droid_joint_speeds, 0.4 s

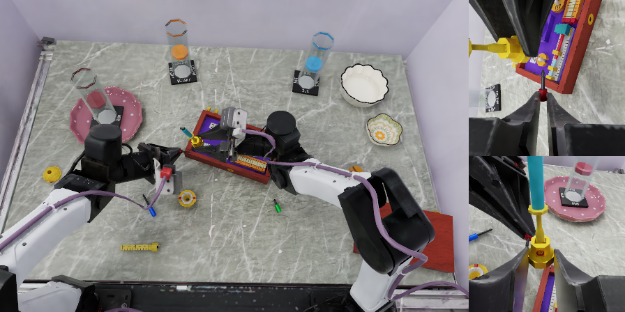R joints 32 112 57 50 -53 -13, 347 61 151, 10 99 -4, 98 -9 15, 26. L joints -15 79 37 7 44 71, 330 118 126, 39 -82 -41, -75 -3 -66, 8. Camera 11 12 851, 40 -4 -92, 1 -100 5

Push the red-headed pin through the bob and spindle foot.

[0.00, 0.00, 0.00, 0.01, 0.00, 0.00, 0.88, 0.00, 0.01, 0.01, -0.03, 0.00, 0.01, 1.00]
